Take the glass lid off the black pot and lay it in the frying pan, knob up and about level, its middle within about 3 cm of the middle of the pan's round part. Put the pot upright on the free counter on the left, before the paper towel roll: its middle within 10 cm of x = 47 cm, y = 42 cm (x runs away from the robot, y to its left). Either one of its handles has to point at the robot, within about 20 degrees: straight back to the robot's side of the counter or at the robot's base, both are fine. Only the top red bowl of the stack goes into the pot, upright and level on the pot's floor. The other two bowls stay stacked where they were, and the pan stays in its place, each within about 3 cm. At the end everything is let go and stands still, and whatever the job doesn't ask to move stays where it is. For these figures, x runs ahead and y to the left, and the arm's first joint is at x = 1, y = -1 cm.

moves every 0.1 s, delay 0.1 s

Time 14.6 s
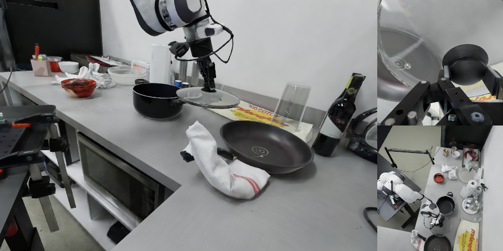C526 R526544423538592508475502597047e423425356

R545496485502498501490
R538495489502498501490
R540496487502498501490
R541496486502498502490
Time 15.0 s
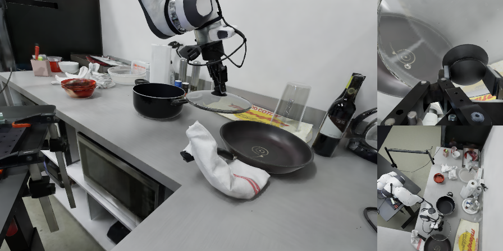C526 R535544417538592509475501597047e427429354

R545496484502498502490
R538495488
R540495487
R541496485
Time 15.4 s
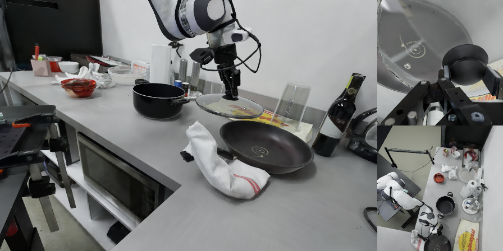C526 R545545410538592509475501597047e432433351

R545496483
R538495487
R540498486
R541500485502498501490
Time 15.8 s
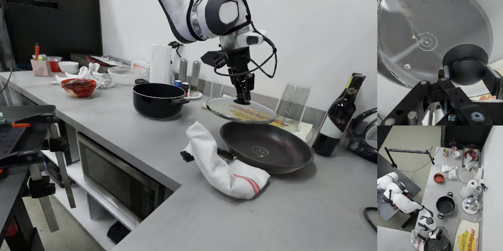C526 R555546403538592508475502597047e436439349

R545501482502498502490
R538500487503498502490
R537508488503498501490
R536515488503498501490
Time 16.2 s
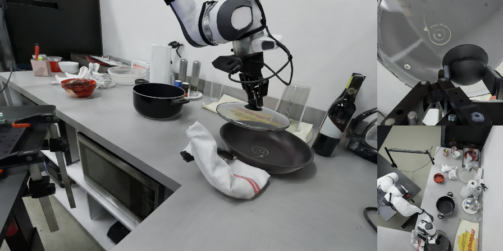C526 R563548398538592508475502597047e440444347

R538523487503498501490
R531517491503499502490
R527523493503499501490
R523527496503499501490
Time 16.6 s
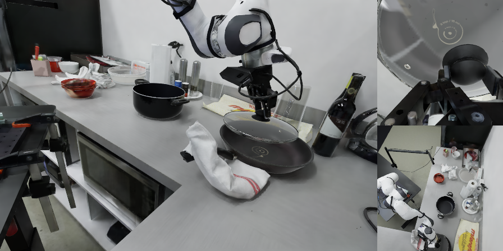C526 R569556393538592508474502597047e444454346

R521531497503499501490
R519525498503499501490
R518522499503499500490
R516518500503498500490
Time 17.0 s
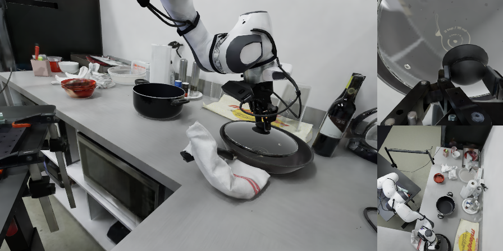C526 R571566392537593508475502597047e446463346

R515514502503498499490
R514511502503499499490
R514508502503499499490
R513506502503499499490
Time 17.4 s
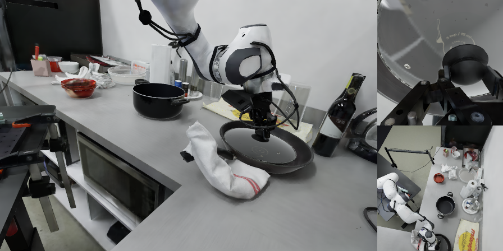C526 R573573391536593508474501597047e447469347

R511507502503499499490
R510507502
R509508502
R508509502
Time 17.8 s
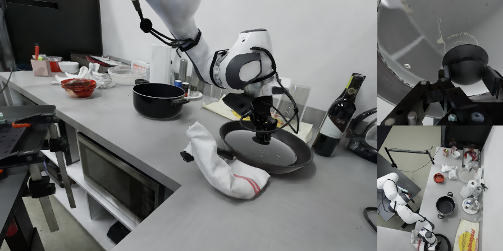C526 R574575391537592509475501597047e448472347

R507507502
R506504502
R506502502
R506501502
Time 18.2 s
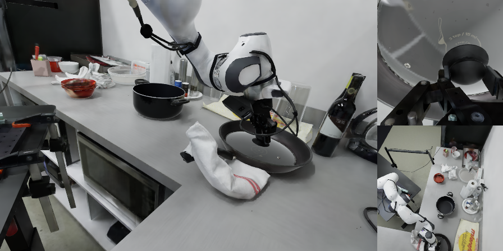C526 R574577391537592509475501597047e448474347

R506501502
R506501502
R505501501
R504500501
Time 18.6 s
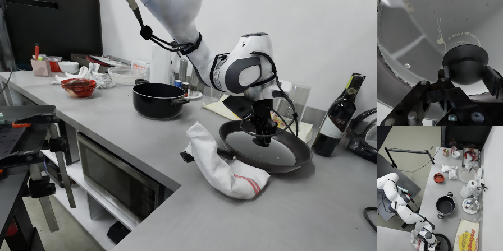C526 R575577392537592510474500597047e448475347

R503500500
R503500500
hold
hold
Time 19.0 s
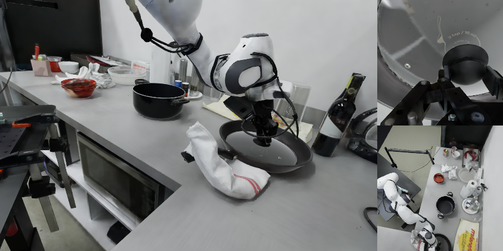C526 R575577392538592511474499596047e448476347

hold
hold
hold
R499500498
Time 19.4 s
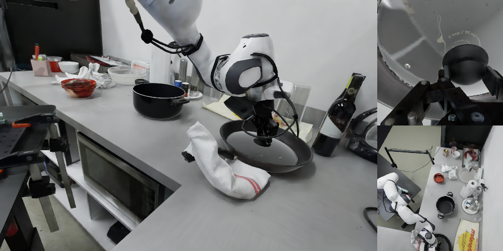C526 R576577392538592511473499596047e448477348

R499500498
R499500498499500501523
R499500498499500501523
R499500498500500501523
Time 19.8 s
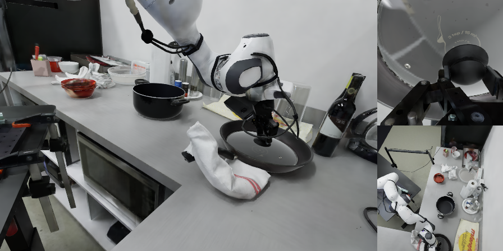C526 R576577392538592511473499596050e448477348

R499500499500500501517
R495495499500500501508
R493487499
R488472499
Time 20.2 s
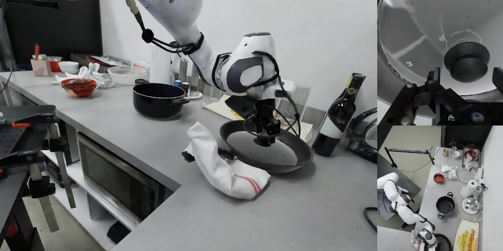C526 R576576392537592511474500596070e448476348

R483457499500499501500
R467448508498494503475
R453445517497489504475
R443459525496485506477
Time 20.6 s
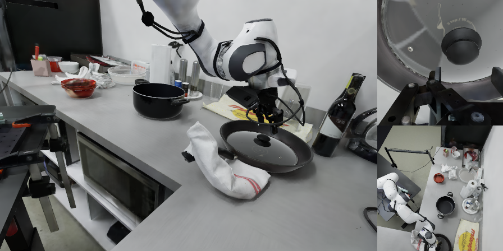C526 R575566394538592511471500596062e447468347

R439475528495483507487
R440488527494483507500
R454496515495487505500
R457498515494487504500
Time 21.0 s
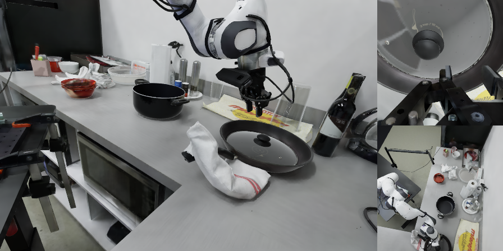C526 R563558404531594514457501590044e444455348

R458497517493486504500
R455496523493484504500
R453494528493483504500
R453493529493483504500
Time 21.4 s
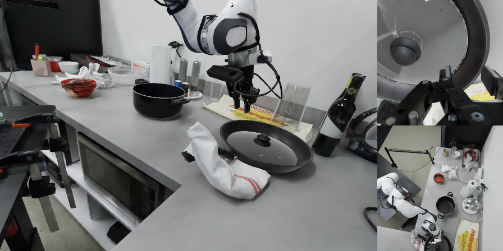C526 R552559414524596515443502582044e442451350

R453493527492483503500
R454493526492482503500
R454493525492482503500
R455493525492482503500
